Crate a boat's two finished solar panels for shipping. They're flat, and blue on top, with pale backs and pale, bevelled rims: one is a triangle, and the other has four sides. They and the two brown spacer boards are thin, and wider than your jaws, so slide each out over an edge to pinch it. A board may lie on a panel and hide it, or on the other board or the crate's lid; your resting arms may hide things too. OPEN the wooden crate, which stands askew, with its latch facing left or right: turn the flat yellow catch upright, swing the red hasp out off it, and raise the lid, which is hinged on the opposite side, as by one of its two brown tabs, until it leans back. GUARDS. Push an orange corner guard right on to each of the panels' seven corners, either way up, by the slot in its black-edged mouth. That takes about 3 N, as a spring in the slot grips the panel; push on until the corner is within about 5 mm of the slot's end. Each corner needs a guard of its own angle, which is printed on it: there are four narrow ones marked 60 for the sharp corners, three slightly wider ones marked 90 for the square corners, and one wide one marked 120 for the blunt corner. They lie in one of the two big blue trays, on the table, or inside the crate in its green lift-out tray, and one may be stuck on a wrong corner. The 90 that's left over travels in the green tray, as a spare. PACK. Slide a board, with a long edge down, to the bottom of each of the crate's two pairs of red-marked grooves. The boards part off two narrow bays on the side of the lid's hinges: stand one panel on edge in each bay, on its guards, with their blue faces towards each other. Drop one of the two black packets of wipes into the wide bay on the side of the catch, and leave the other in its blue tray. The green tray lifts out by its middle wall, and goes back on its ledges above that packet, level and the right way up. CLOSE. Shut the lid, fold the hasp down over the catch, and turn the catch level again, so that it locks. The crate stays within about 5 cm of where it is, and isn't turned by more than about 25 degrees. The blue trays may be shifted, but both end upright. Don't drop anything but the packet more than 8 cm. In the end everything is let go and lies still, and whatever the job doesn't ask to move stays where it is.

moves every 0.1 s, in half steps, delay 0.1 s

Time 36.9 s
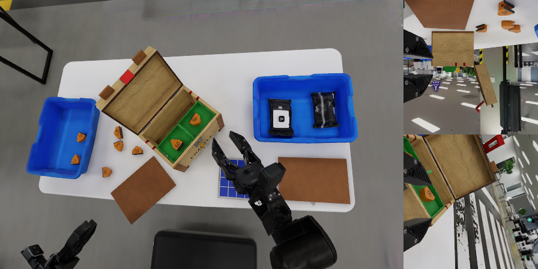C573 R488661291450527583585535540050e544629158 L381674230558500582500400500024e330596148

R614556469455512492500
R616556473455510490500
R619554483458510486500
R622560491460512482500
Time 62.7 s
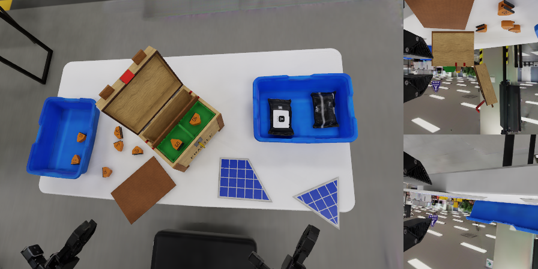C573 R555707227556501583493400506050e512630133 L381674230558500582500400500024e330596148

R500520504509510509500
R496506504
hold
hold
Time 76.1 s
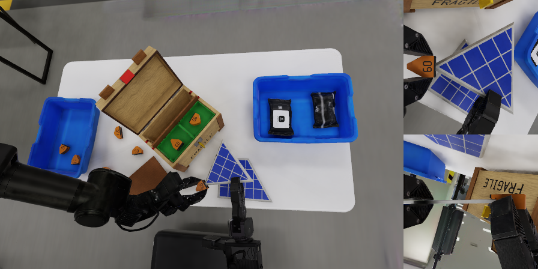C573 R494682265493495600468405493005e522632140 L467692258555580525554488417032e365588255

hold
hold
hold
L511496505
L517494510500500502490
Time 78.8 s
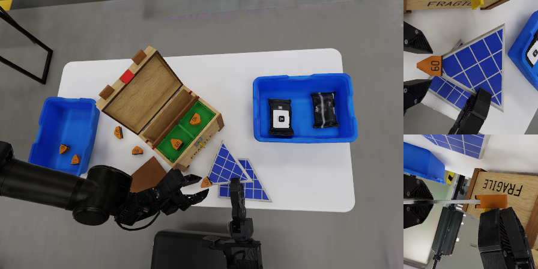C573 R494683264493495600468405494005e522632140 L467688258555580523553488416039e364584255

L435464472503532494500
L443470473503546490500
L446466501509548493500
L451458513514548499500
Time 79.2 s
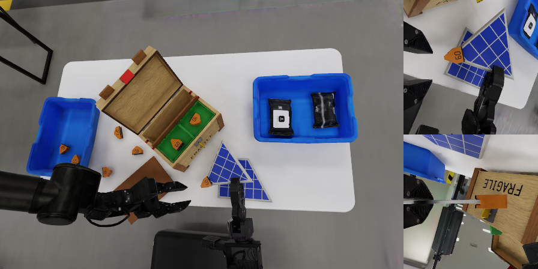C573 R494682264493495600468405493005e522632140 L455680251565576507527485405039e351575250

L464448542518548500500
L468448561520548504500
L470454589523546506500
L475460603523546508500
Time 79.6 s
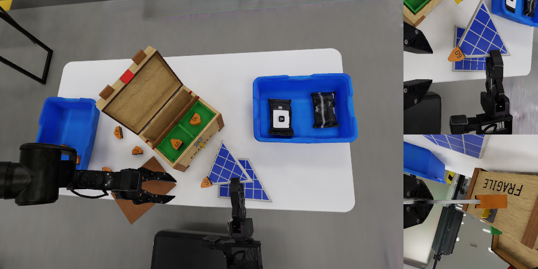C573 R494682264493495600468405493005e522632140 L448671257564577490491495401039e348564247

L477470619525546510500
L482474624523546510500
L483484614519538508500
L487492602517532508500e543524526
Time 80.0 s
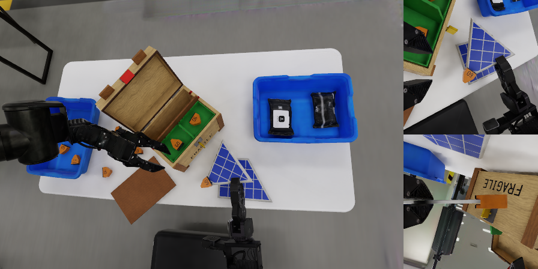C573 R494682264493495600468405493005e522632140 L443665279554582482458508410039e355560251

L489500575511524507500
L495498559508518503500
L495502531506510503500
L497502512
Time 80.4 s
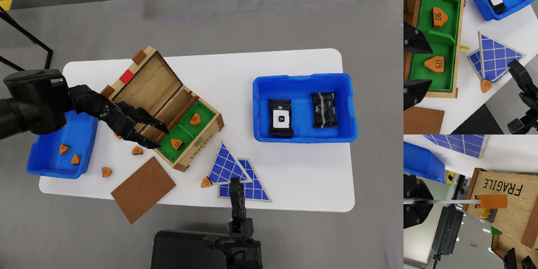C573 R494682264493495600468405493005e522632140 L441664293547586479443512419039e362564255

hold
hold
L508518497500502500506
L520536494500504500506
L527552487500504500505
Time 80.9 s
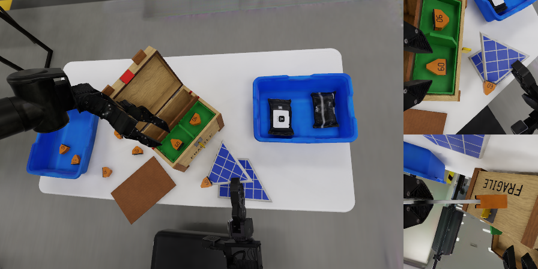C573 R494682264493495600468405493005e522632140 L442666294547586479442512419041e364565256

L529556487
L525550486
L519540488
L510522495
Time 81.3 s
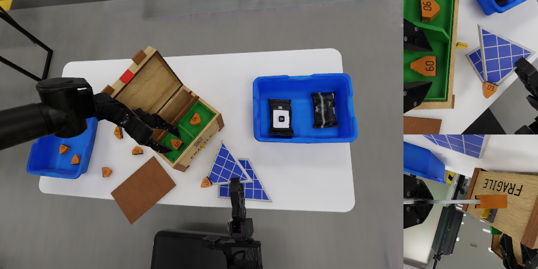C573 R494682264493495600468405493005e522632140 L448676291547586479441512420044e369571258

L502508500
hold
hold
hold
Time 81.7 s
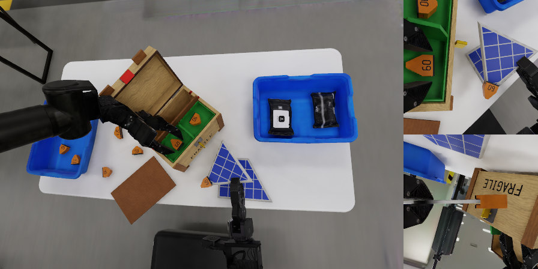C573 R494682264493495600468405493005e522632140 L448678291547586479441512420044e370573258

hold
R495486490502490504496 L500500500500502500460
R490474479503482506496 L500500500500502500460
R486464477497470510496 L500500500500500500467
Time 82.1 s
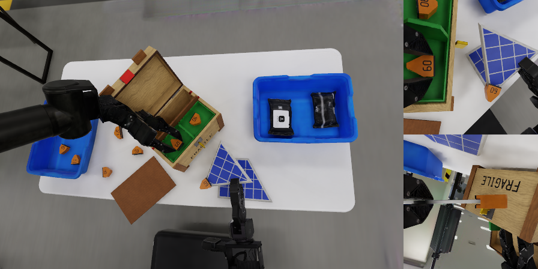C573 R493681263489494599470405491005e526630140 L448678291546586479441512420033e370573258

R478456478494460519496 L500500500500500500469
R476448478492458519496 L490482503500500500469
R468450477490458517496 L481464508500500500469
R455458474490460517496 L484452496502510500490
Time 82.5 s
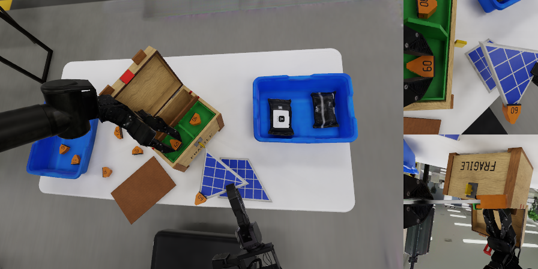C573 R489672258463497593486402491005e543620141 L447676291546586478440512421032e369571258

R447464471487464515496 L492448477502520498490
R453474472489472511496 L504458457502528500490
R462480479493480507496 L509468449504532500490
R479492488496490502496 L513476451504530498490
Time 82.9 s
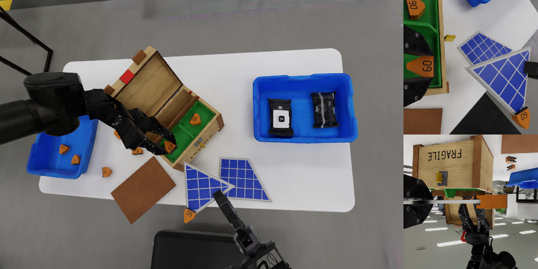C573 R480666253443499582497400496005e555612146 L446667285543586473429513431032e367566257

R491496495 L511482463502522500490
L504490482500510500490
L503494494
hold
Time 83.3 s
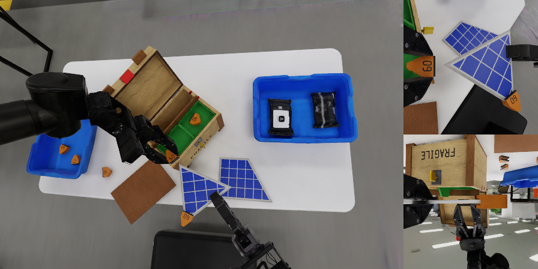C573 R478665252441499581498400497005e556611147 L448664279540586468421515441032e368564257

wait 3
L508502495502500498490
L515504489501502494490
L511502491
L504502496
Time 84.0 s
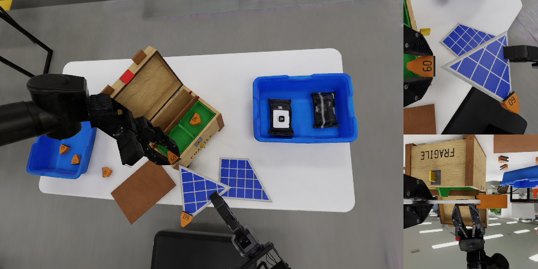C573 R478665252441499581498400497005e556611147 L450665278541585469421517441032e368564257

L507502493
L511502487
L511498485
L511496487
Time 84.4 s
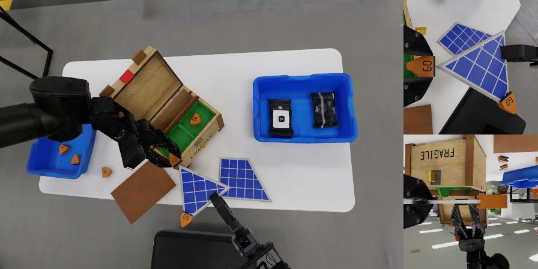C573 R478665252441499580498400497005e556611147 L451665276542585468421517441032e368564257

L511496489
L513498487
L509498491
L506498497
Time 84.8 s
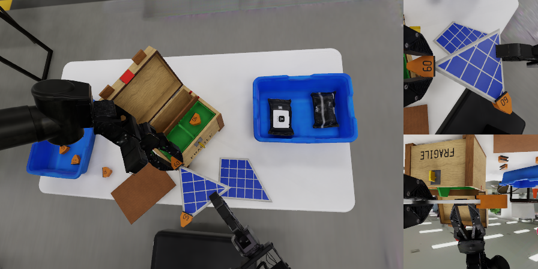C573 R478665252441499580498400497005e556611147 L452665273541585469421517442032e368563257

L504498502
L504498500
L504498502
L504498502
L504498500
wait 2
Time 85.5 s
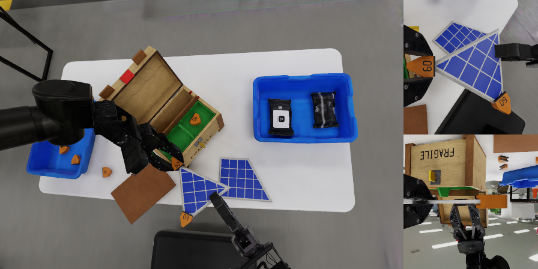C573 R478665252441499580498400497005e556611147 L453665273541585469421517441032e369562257

L509500493498500504490
L515500485497500508490
L516500478499502506490
L512500479
L512500479
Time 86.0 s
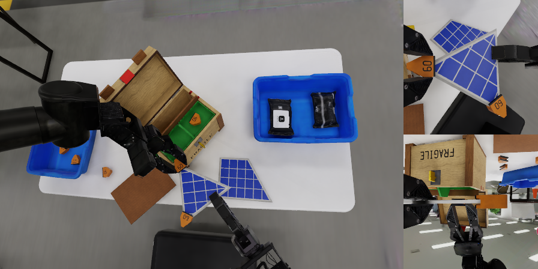C573 R478665252441499580498400497005e556611147 L455665271538587468420513441032e371561258

L508500483
L507498489
L505498491
L505498493
